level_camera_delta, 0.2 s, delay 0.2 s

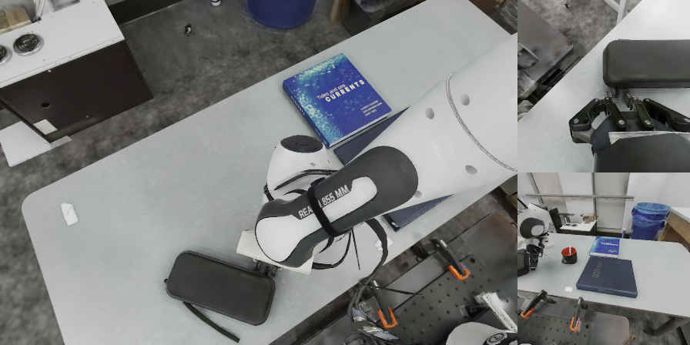R 19 746 79, -15 87 -47, -95 0 30, 29. Camera 768, 0 92 39, 100 0 0

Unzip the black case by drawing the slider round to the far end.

R500500499500500500471
